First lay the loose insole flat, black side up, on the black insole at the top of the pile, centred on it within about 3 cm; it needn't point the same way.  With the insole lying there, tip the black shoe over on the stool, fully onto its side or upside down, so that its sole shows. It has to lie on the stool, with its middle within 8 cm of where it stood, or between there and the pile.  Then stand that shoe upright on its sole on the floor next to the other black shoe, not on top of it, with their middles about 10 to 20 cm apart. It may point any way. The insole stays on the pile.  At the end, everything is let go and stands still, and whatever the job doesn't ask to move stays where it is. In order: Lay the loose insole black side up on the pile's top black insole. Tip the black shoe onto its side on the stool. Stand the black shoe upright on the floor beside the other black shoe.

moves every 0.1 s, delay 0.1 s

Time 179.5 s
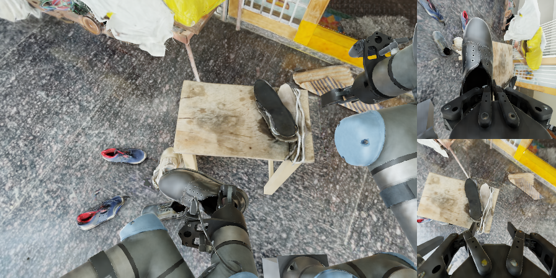C567 R584640337495596529598500518077 L508662283496574567514434574007

L510587515491492504493
L505594511491491504493
L499599507491491505493
L491603501490490505493
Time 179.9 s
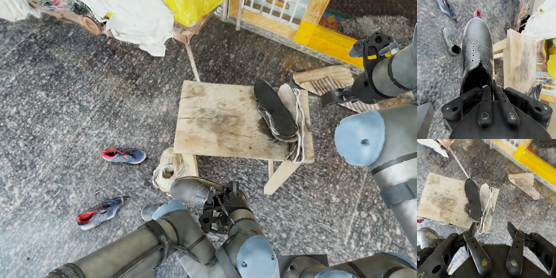C567 R584640337495596529598500518077 L511694288486581557509443582007

L484604496490490505493
L477603489490490505493
L471599484491490505493
L466595478491490505493
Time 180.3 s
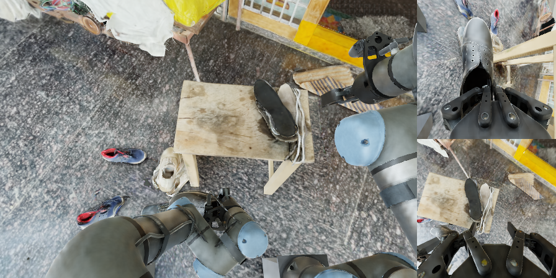C567 R584640337495596529598500518077 L505731286474586545502454589007

L463588473491490505493
L461579470492490505493
L461569469493491505493
L462559469494492504493
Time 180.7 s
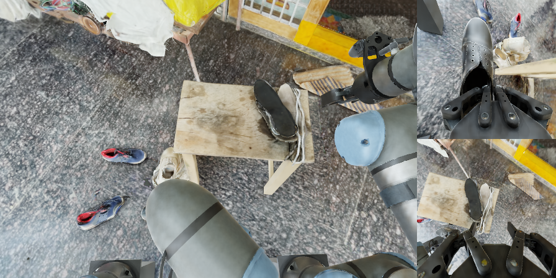C567 R584640337495596529598500518077 L492762277464588532493463593007

L466549471494493504493
L471538474495494503493
L479527480497495502493
L487516488498497501493
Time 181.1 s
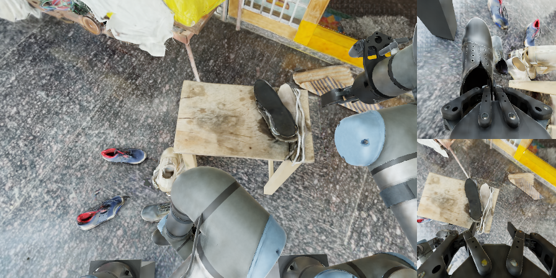C567 R584640337495596529598500518077 L481779267458588523486469594007

L494507494
L498502498
hold
hold
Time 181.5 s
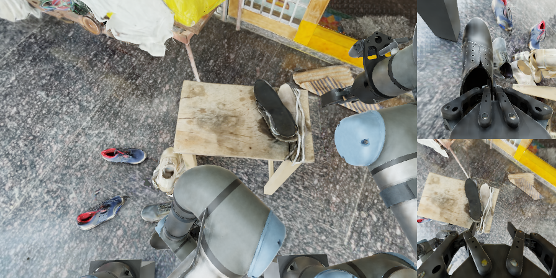C567 R584640337495596529598500518077 L479782265457588521485470594007

hold
L500507500
L502526502
L503549503500501500493
L501564502
L497563498500502501493
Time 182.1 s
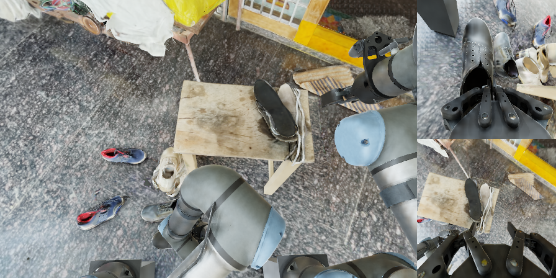C567 R584640337495596529598500518077 L479790265457588521485470594007

L496546497
L498522498
L500505500
hold
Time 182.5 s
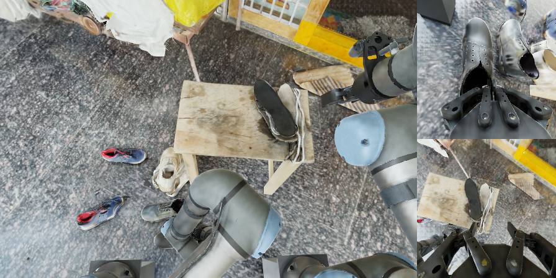C567 R584640337495596529598500518077 L478808265456587521486470595007

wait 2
L500501501
L500502500
L500503500
L500503500
L500503500
L499503499
